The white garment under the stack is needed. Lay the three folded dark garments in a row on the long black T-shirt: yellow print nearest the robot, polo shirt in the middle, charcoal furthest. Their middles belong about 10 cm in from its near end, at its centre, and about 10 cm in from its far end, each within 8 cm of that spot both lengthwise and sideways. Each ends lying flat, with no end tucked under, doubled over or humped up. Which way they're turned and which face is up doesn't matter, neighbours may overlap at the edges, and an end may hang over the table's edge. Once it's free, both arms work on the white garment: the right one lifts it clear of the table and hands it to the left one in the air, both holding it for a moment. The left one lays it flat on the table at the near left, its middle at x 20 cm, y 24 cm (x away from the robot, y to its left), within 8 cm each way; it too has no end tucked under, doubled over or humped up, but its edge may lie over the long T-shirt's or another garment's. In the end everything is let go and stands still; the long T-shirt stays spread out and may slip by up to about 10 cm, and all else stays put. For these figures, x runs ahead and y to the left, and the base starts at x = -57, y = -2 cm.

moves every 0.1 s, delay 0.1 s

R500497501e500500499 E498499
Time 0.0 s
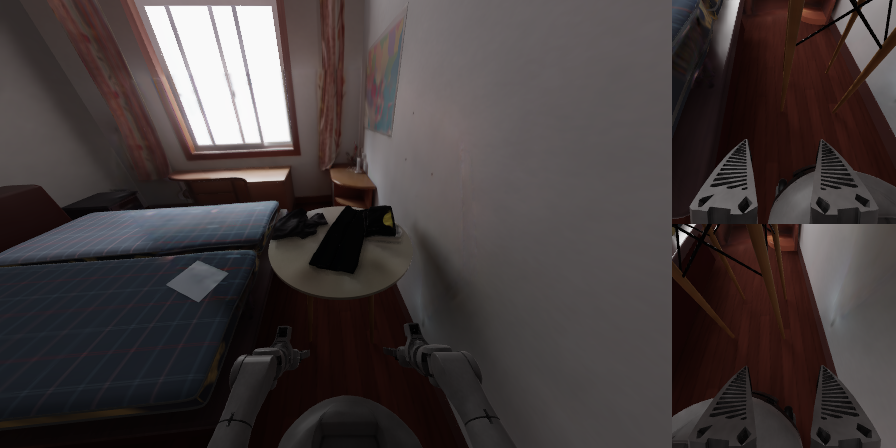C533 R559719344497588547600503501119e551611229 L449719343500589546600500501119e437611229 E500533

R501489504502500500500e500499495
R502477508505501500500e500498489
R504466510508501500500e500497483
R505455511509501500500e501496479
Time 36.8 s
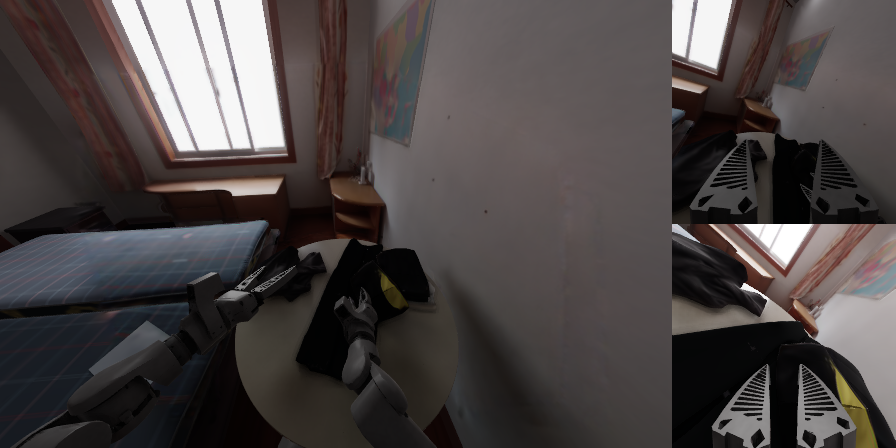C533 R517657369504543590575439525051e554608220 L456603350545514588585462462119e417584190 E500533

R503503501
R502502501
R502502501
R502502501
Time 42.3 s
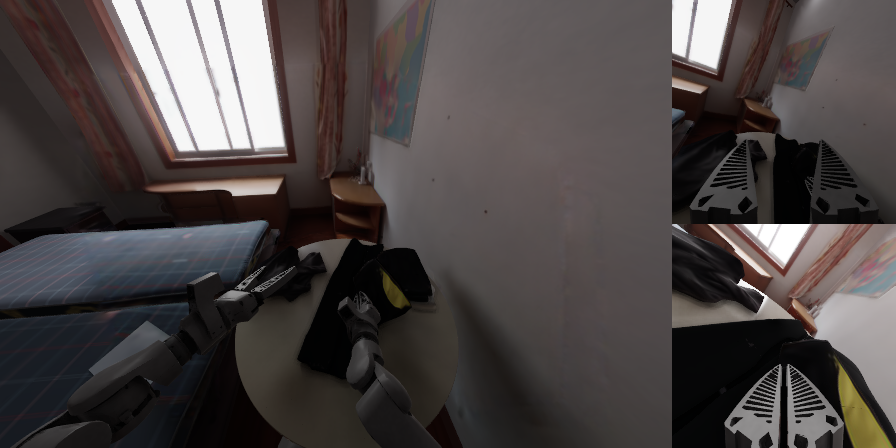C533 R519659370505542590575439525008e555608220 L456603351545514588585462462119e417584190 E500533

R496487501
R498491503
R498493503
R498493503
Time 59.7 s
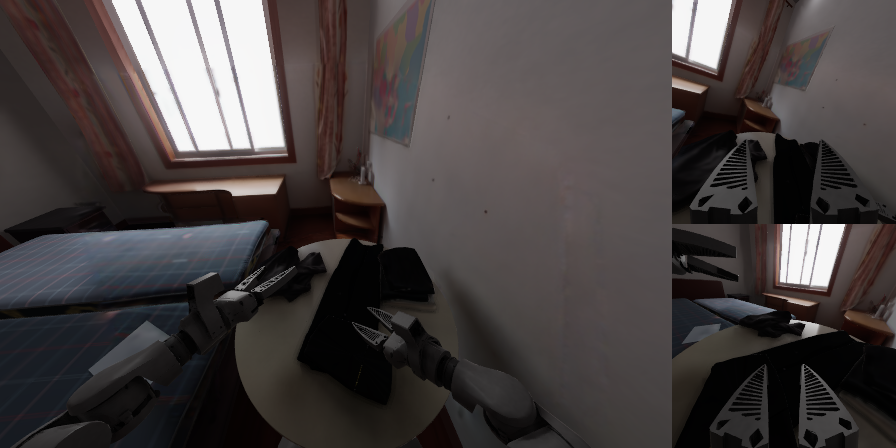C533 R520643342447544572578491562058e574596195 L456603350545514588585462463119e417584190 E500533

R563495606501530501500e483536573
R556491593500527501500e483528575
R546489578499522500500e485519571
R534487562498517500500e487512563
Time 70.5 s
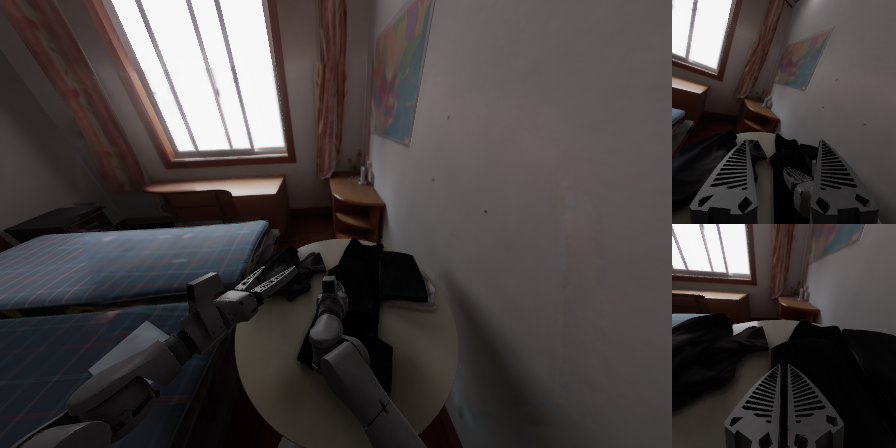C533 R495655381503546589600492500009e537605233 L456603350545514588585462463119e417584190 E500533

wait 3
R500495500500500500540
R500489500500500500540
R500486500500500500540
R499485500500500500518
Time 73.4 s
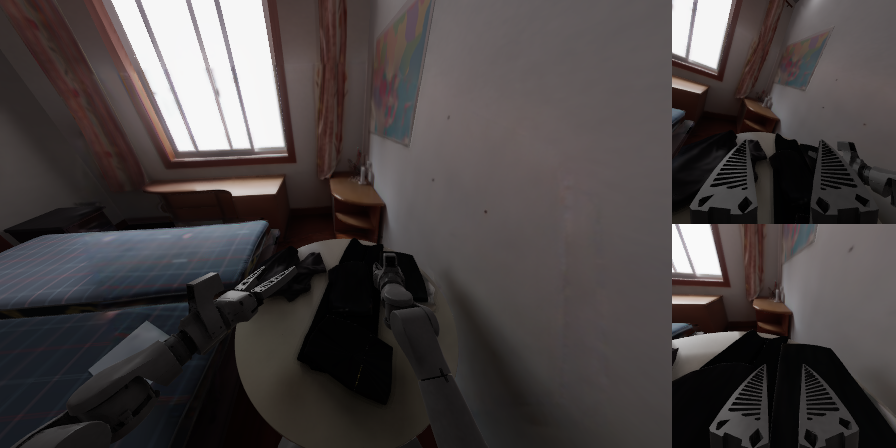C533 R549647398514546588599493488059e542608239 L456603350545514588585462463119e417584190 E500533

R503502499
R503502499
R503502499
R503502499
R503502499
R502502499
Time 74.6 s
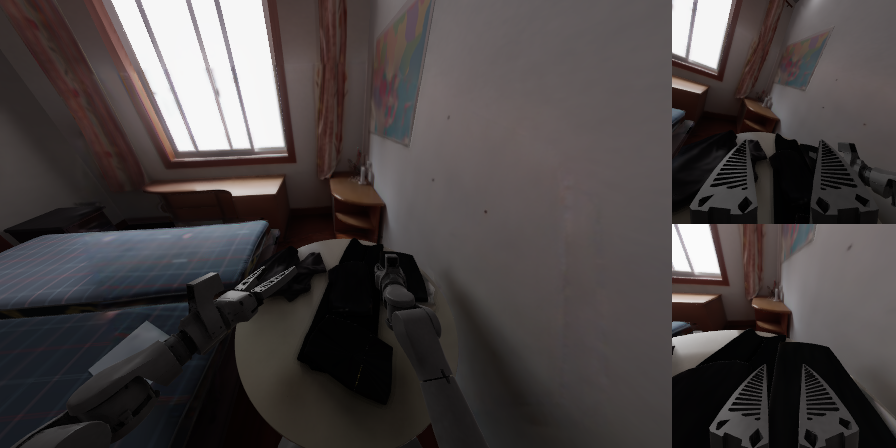C533 R550649397514546587599492488059e542608238 L456603350545514588585462463119e417584190 E500533

R500505500
R499504500e508503499
R499504500e509503499
R498502501
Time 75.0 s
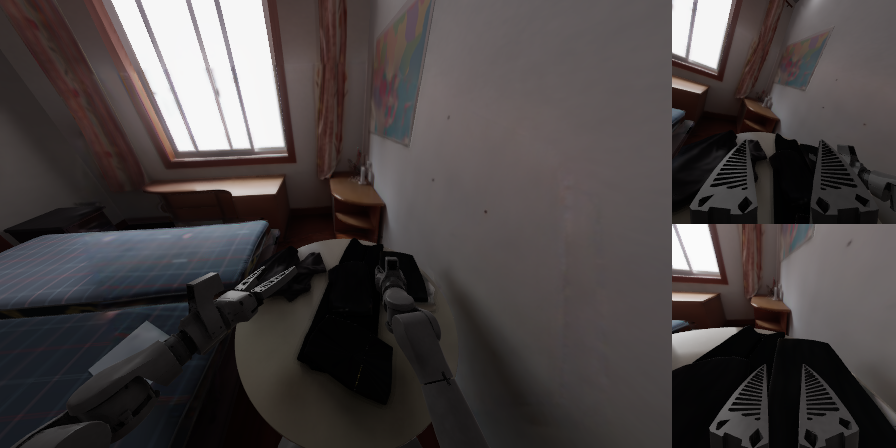C533 R551652397515547587599492488059e543608238 L456603350545514588585462463119e417584190 E500533

R497501501
R496501501
R496502500
R496502500
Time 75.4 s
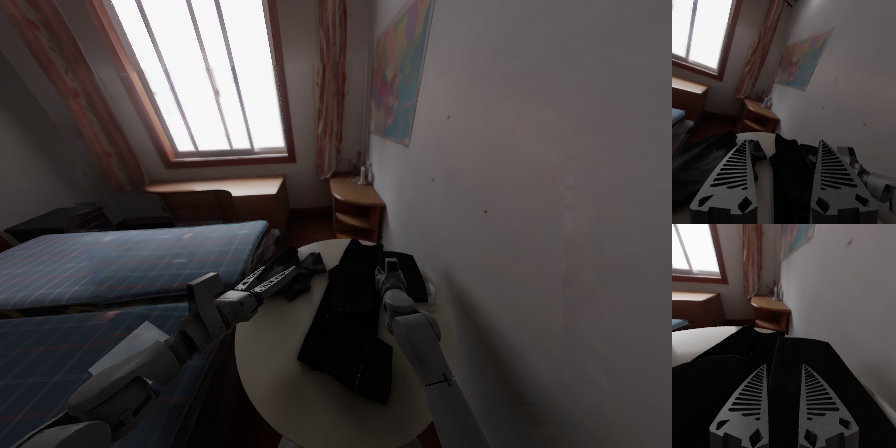C533 R551653397515546587599491488059e544608238 L456603350545514588585462463119e417584190 E500533

R496502500
R496502500
R496502500
R496502500e506502500
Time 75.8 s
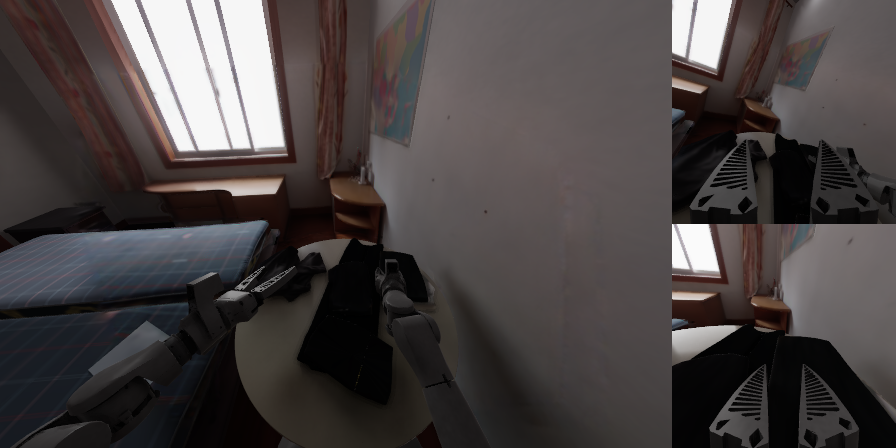C533 R551654397515546587599491488059e545608237 L456603350545514588585462463119e417584190 E500533

R496502500e507502500
R497501501
R497502501500501500500
R496502500
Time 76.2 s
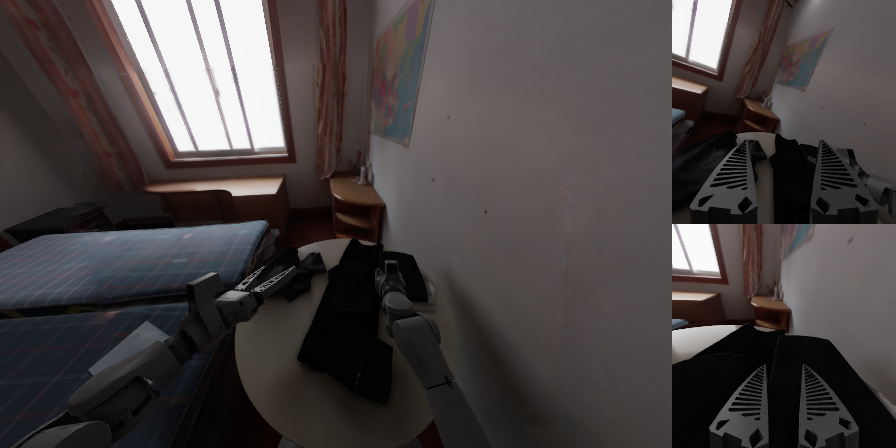C533 R551654396515546588599492487059e546609237 L456603350545514588585462463119e417584190 E500533

R496503500
R496503500
R496503499
R496503499
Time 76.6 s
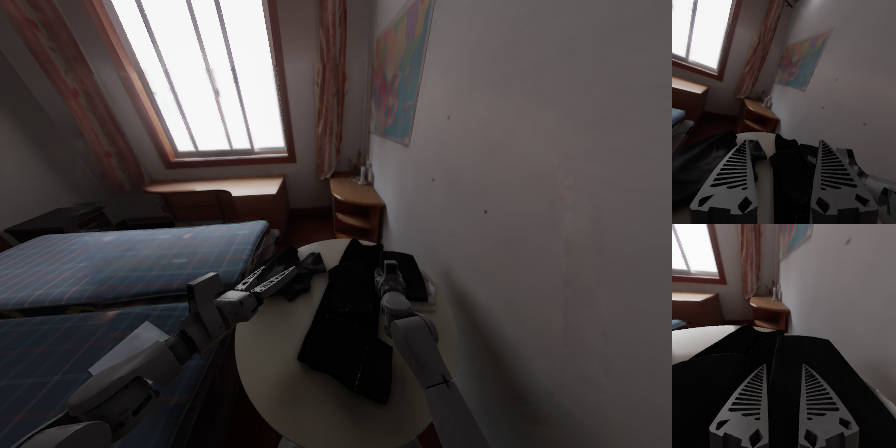C533 R551654397516546588599492486059e546609237 L456603350545514588585462463119e417584190 E500533

R496503499
R496503499
R496503499
R496503499
R496503499
R496503499
R496503499
R496503499
R496503499
R496503499
R496503499
R496503499500499501460
R496503499500499501460
R496504499500499501460
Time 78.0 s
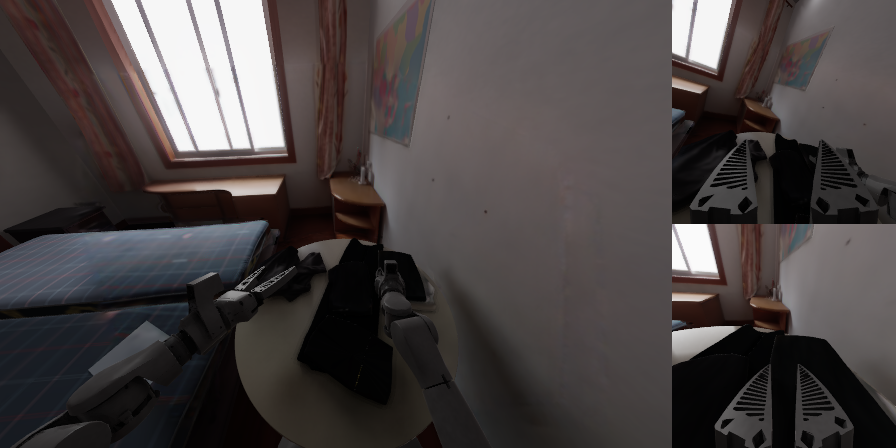C533 R550654397516545588599492487030e546609237 L456603350545514588585462463119e417584190 E500533

R498503499499500500483
R499503499499500500491
R499503499499500500492
R499503499500500500492
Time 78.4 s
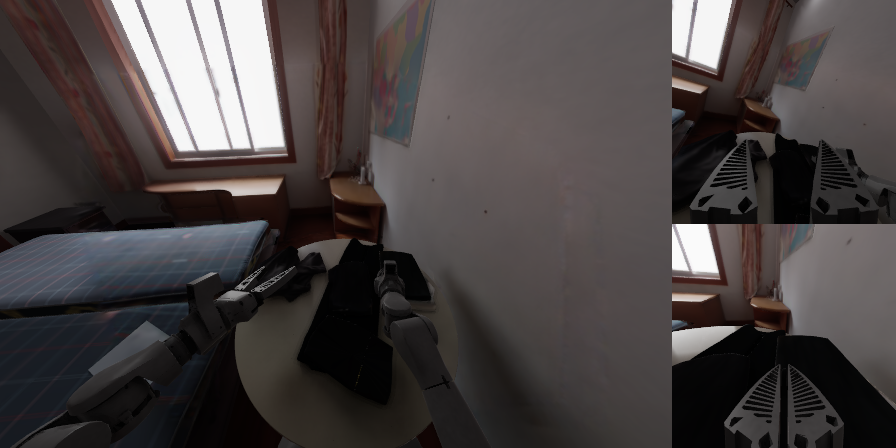C533 R550654397515545588599492487009e546609237 L456603350545514588585462463119e417584190 E500533

R499503499
R499497499
R499491499
R499487499
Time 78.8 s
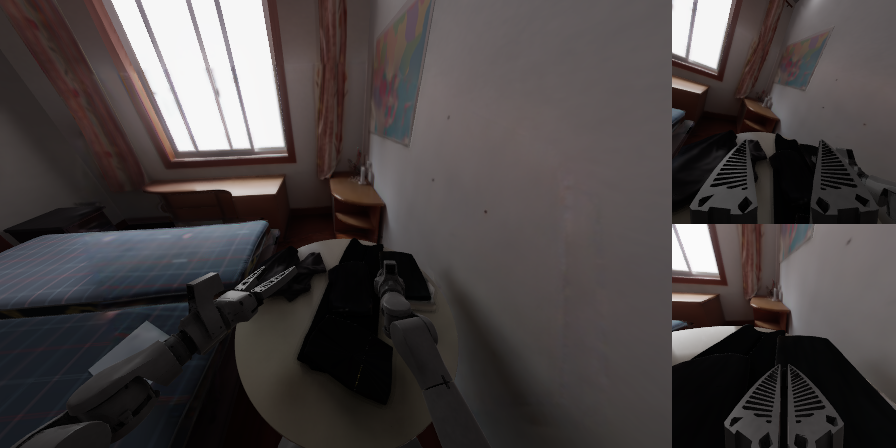C533 R550654397516545588599492487009e546609237 L456603350545514588585462463119e417584190 E500533

R499489501
R499494501
R499496501
R499496501
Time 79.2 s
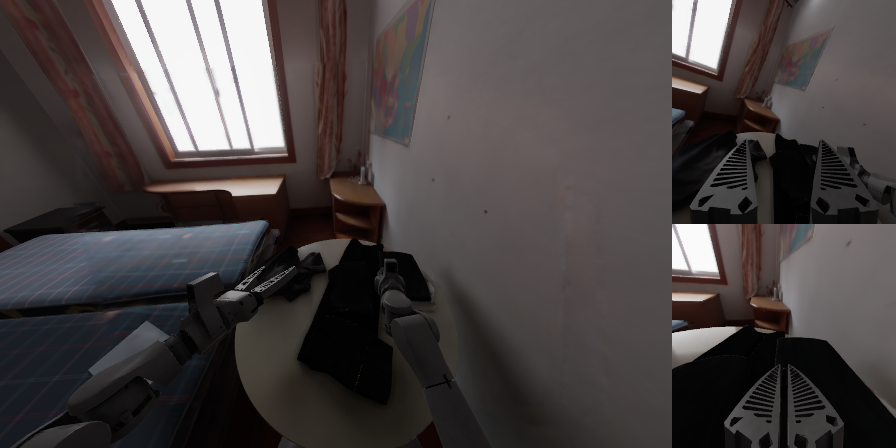C533 R550652396516546587599492487009e546609237 L456603350545514588585462463119e417584190 E500533

R499496501
R499496501
R499497501
hold
Re505501501
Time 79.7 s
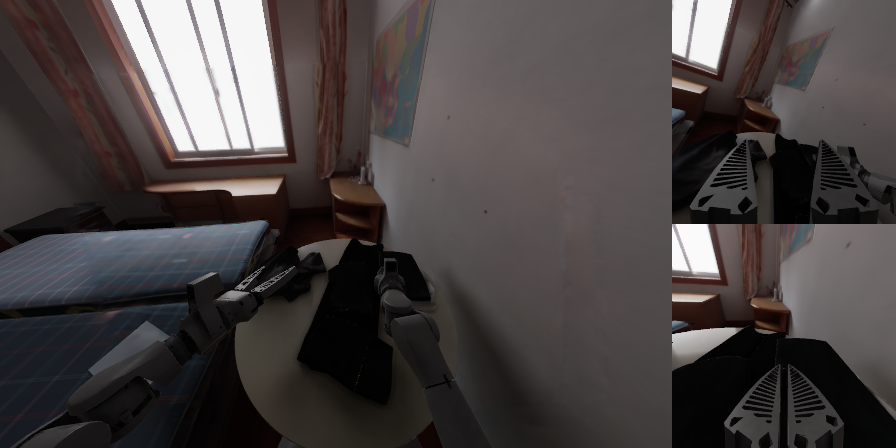C533 R550652396515546588599492487009e546609237 L456603350545514588585462463119e417584190 E500533

Re505501501
hold
hold
hold
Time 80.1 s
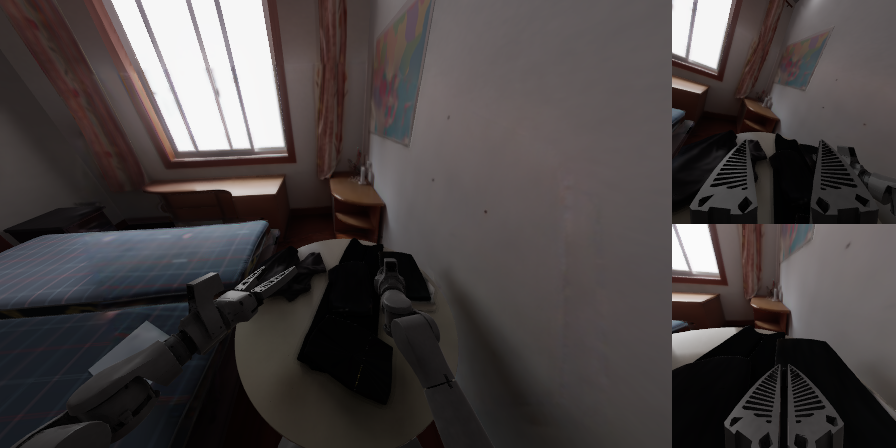C533 R550651396516545588599492487009e546609238 L456603350545514588585462463119e417584190 E500533

hold
R496495510e499500510
R485482532501498500492e494498531
R470464557502495500492e489494554
R462447570504494500492e486488567
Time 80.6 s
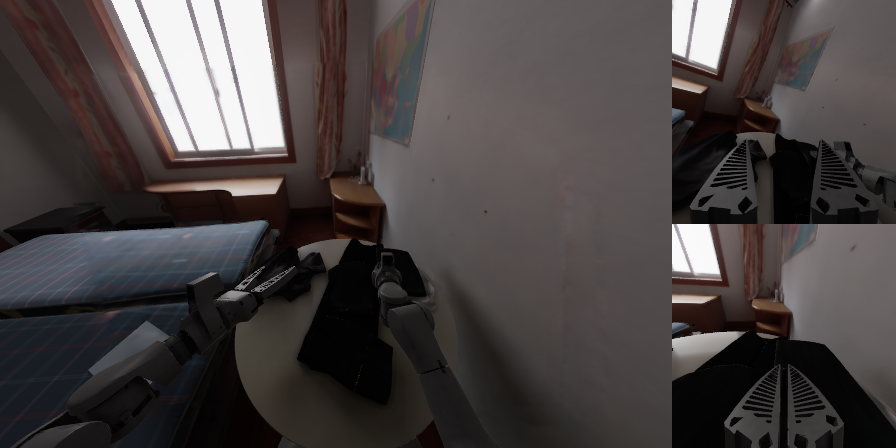C533 R546647404514545588599492489009e545608245 L456603350545514588585462463119e417584190 E500533

R464441566504495499492e486483563
R474455545503496499492e490485544
R489477521e495492520
R498495506
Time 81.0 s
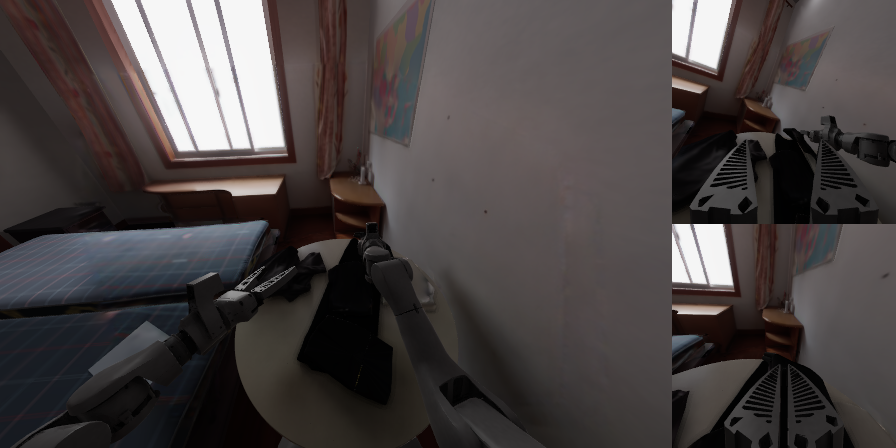C533 R533629425508541591600493495009e540604264 L456603350545514588585462463119e417584190 E500533

R501502500
R502502500
R502502500
R502502500
R502502500
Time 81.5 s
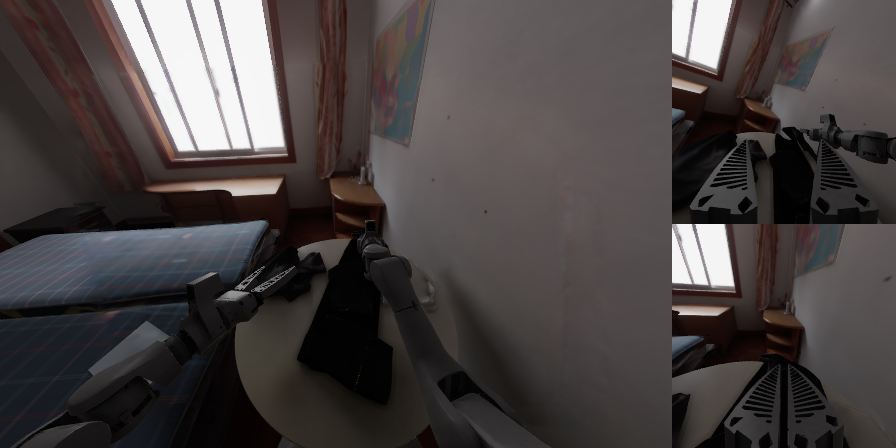C533 R533628425508541591600492495009e540603266 L456603350545514588585462463119e417584190 E500533

hold
hold
hold
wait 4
R497501501e499500501
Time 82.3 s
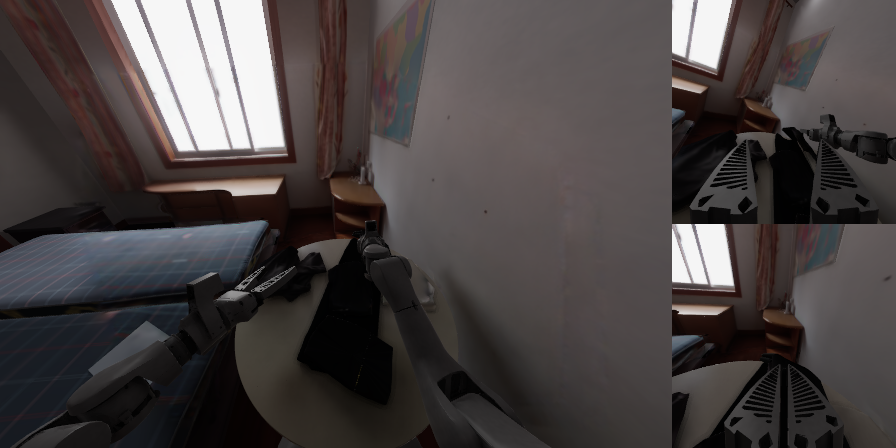C533 R533629425508541591600492495009e540603266 L456603350545514588585462463119e417584190 E500533

R490504505500499501492e498498504
R479507511500497501492e497496509
R466510516500496502492e496494514
R458512518500495503492e496491518
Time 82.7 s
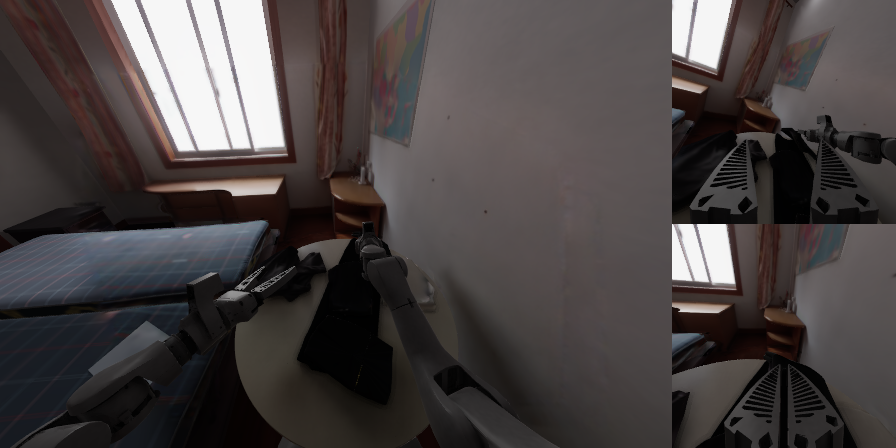C533 R529632428506542590600492497009e539602268 L456603350545514588585462463119e417584190 E500533

R458514520500495503492e495489520
R458516521500496503492e494487523
R460518520500496502492e493485524
R465518518500497501492e493483525
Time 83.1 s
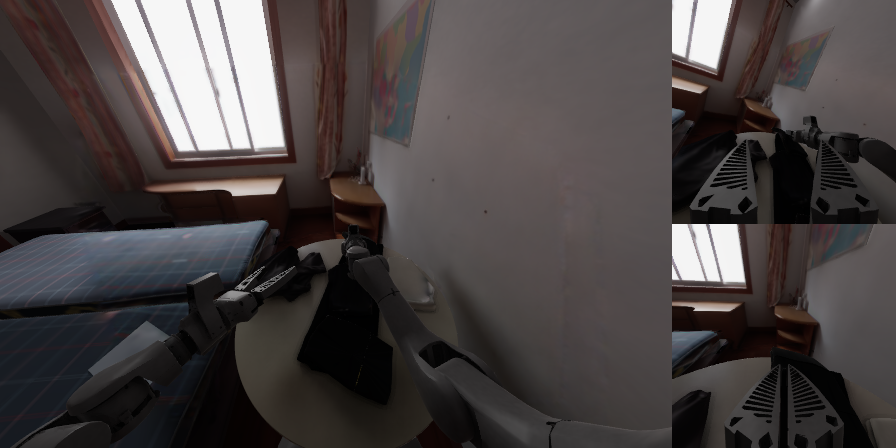C533 R513640435500544590600495503009e537597276 L456603350545514588585462463119e417584190 E500533

R471518516499498501492e493482525
R481516515e494481524
R490514514500501500492e494481523
R497513512499502499492e494481521
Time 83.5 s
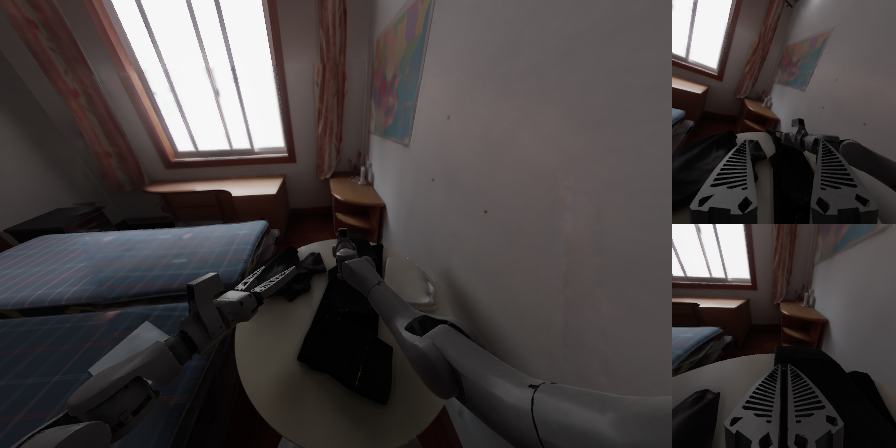C533 R504650440498545589600495505009e535591285 L456603350545514588585462463119e417584190 E500533

R505510511500502499492e494481519
R509506510501503499492e495484515
R510505507500503499492e496487512
R511500507500502498492e497490509
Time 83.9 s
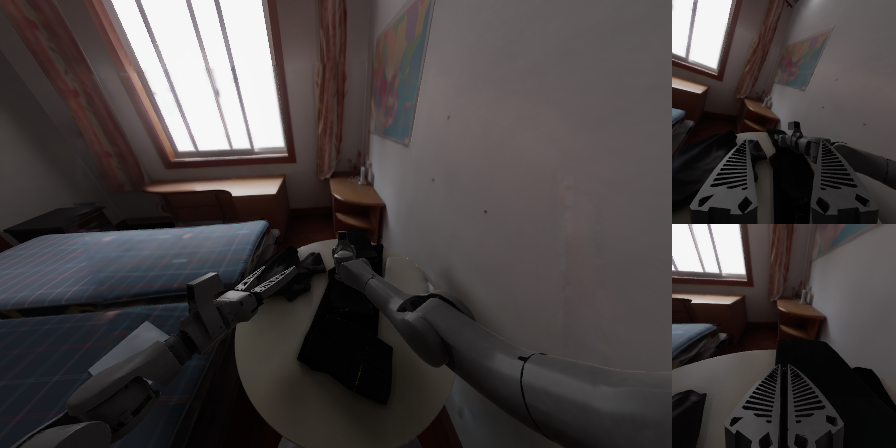C533 R506655443501546589600493502009e533584292 L456603350545514588585462463119e417584190 E500533

R506499504e498495504
R502499501e499498501
hold
R497502498
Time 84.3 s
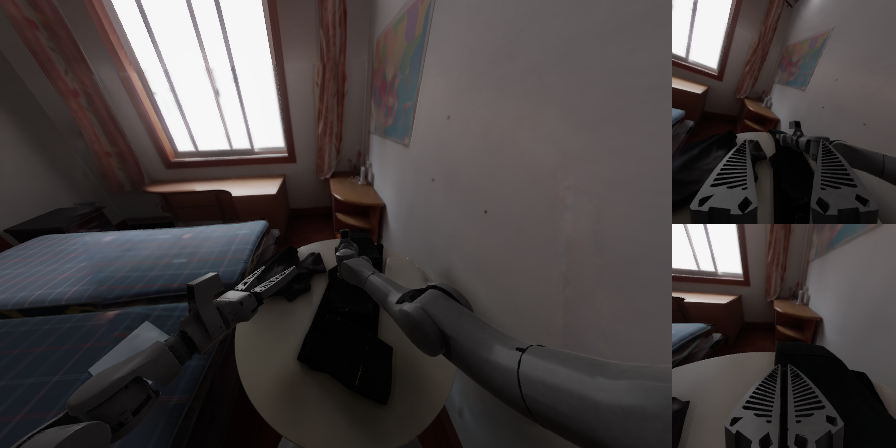C533 R509654445503546589600492501009e532582294 L456603350545514588585462463119e417584190 E500533

R497502498
R498501499
R498501499
hold
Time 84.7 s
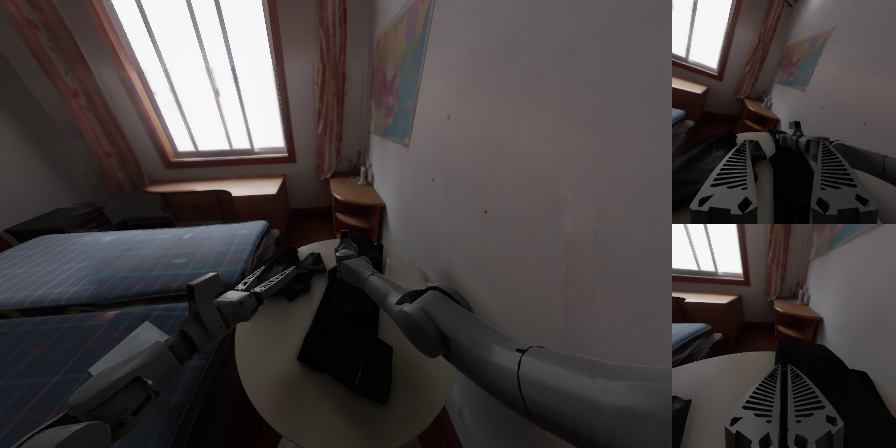C533 R509655445503546589600492501009e532582293 L456603350545514588585462463119e417584190 E500533

hold
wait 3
R500495500500501500540
R500489500500501500540
R501485500500500500535
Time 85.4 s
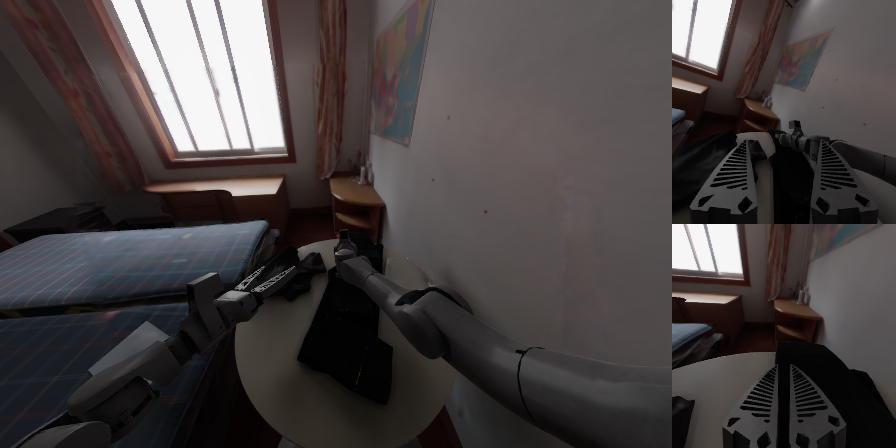C533 R508653444503546589600492501030e532583293 L456603350545514588585462463119e417584190 E500533

R503486500500500500510
R504487500
R503487500
R503487500e511507499
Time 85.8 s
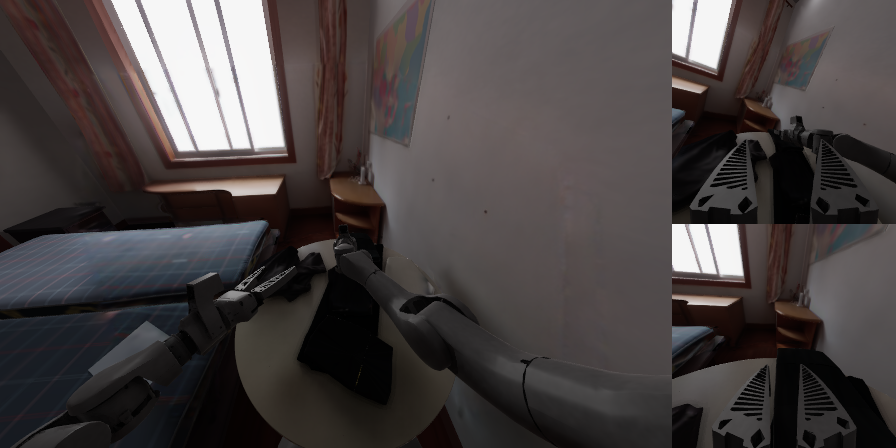C533 R507647445503546589600492501051e534586291 L456603350545514588585462463119e417584190 E500533

R504490500e511506500
R507493502
R503496502
hold
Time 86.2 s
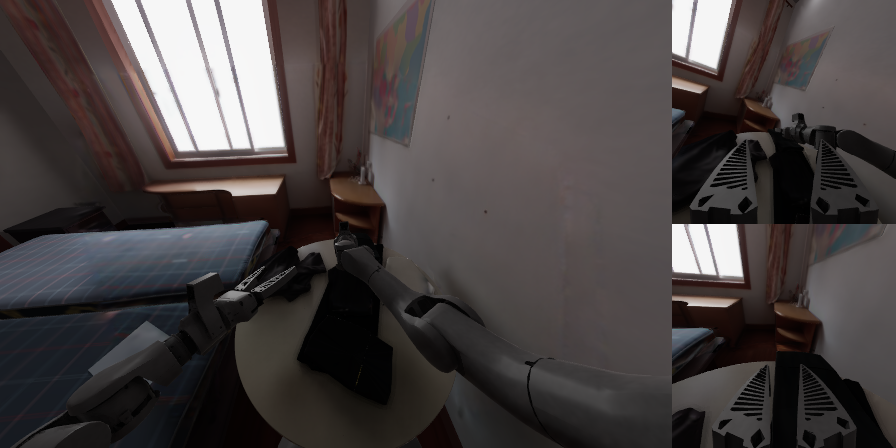C533 R508644444503546589600492501051e537588290 L456603350545514588585462463119e417584190 E500533

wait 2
R500501498e500502498
R497504493500500501500e500507492
R494507485500499502500e500513483
R495511477500499503500e501519474
